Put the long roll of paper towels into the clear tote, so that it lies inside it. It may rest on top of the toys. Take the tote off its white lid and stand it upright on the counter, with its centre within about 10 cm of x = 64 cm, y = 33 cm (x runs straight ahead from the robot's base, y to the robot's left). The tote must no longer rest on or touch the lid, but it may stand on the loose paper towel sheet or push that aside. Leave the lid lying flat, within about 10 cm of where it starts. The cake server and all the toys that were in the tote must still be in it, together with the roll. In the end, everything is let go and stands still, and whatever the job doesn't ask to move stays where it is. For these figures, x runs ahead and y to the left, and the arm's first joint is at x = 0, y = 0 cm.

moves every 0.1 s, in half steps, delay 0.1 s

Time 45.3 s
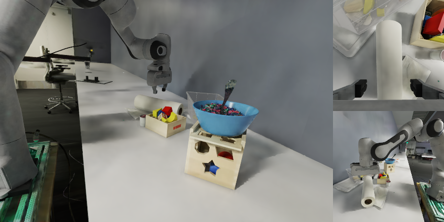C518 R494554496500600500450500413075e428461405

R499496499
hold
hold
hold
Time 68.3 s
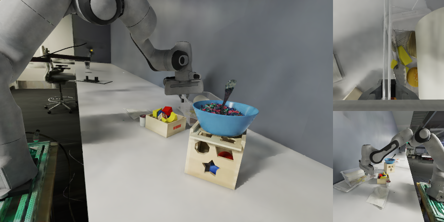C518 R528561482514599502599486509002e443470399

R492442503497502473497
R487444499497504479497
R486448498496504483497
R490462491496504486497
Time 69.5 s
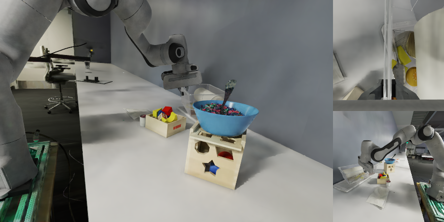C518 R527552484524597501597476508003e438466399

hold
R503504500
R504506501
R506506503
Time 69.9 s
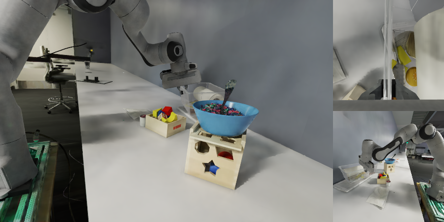C518 R526551483526597501596474508003e437464398

R504504504
R503502506
R503502506
R503504506
R503504506
R503504506
R503502506
R504502504
R504500504
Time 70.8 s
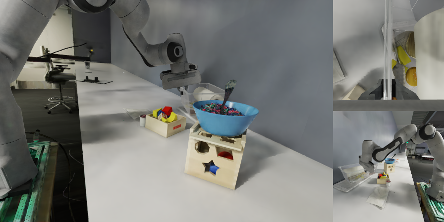C518 R526552483526597501596474508003e437464398

R504498504
R503498503
hold
hold
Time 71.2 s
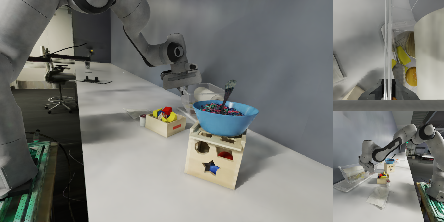C518 R526552483526597502596474508003e437465399

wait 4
R485498514
R475498528
R451496558499498501497
R432494579
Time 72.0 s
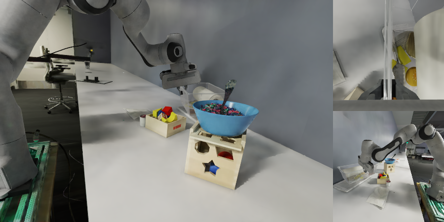C518 R525552486525597502596475509003e437465399

R416494594497498500497
R410494597497496500497
R406496590
R405498579499498501497
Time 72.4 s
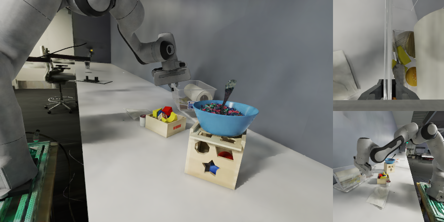C518 R512551499524597503596475511003e434465404

R406500563
R403500550497498500497
R398502532
R392504518
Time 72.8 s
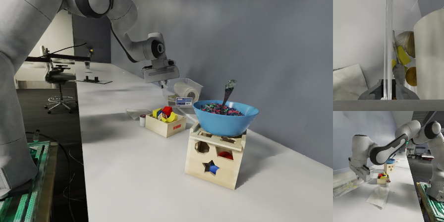C518 R497551511523597504596476513003e430465409

R383504502497500500497
R378502487496498499497
R380506478
R385512475
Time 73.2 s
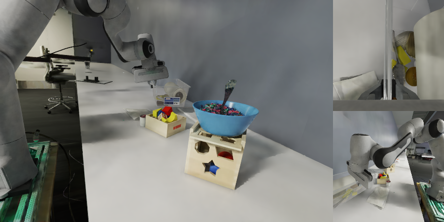C518 R481553516521598503596478515003e426464410

R418534472
R446556470
R474560472500500500497
R492556474500502503497
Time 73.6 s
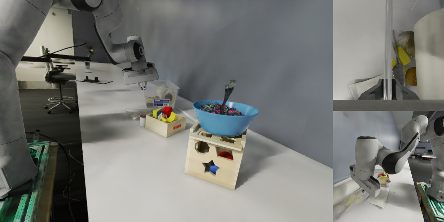C518 R468558516522598503596478516003e422461410

R502544480
R502534486500502503497
R501522487500502503537
R499512489501502501537
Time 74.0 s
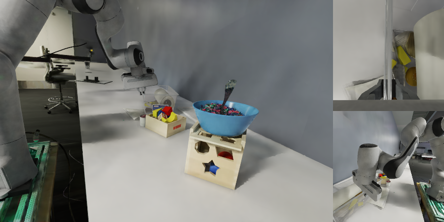C518 R468564514520598502597480516006e423462411

R499506489500502500529
R498508487500502500508
R496508486
R496510486
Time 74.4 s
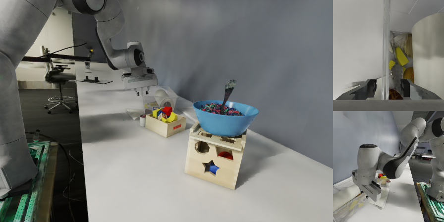C518 R468564515520598503597480516040e424463411

R496510486
R495508488
R494506489
R493502493
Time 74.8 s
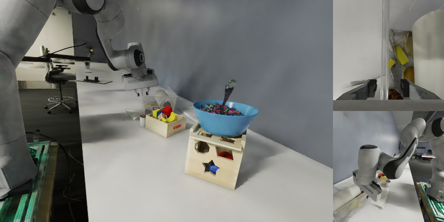C518 R469565514520598503597480516040e424463411

R494498495
R496494499
R499494499
R499496499
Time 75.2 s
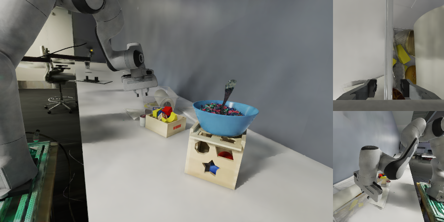C518 R468566513520598503597480516040e423462411

hold
hold
hold
R496472502
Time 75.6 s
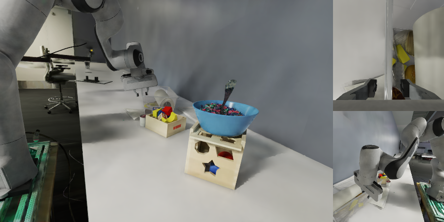C518 R468565513521598503597479516040e422461410

R493444502
R490400502500500503537
R487368499497498503537
R489366498497496503524
R493376499497494503500
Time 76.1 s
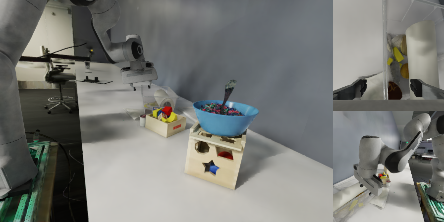C518 R467553513521598503597479513077e419458408

R499422499497494503500
R503464500496494504500
R506496503497494506500
R506508505496494507500
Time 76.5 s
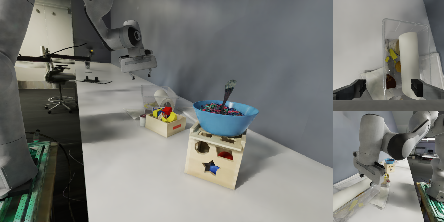C518 R466539512523597503596477513077e414453403

R505510507496494507500
R505508507498494509500
R505506510499496507500
R505504510
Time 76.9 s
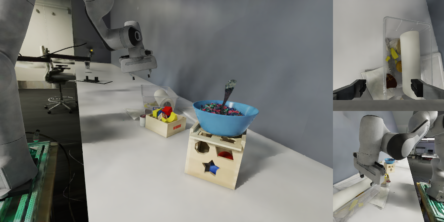C518 R466540511521598502597479515077e415453403

R505500510
R500500508
R499498504
hold
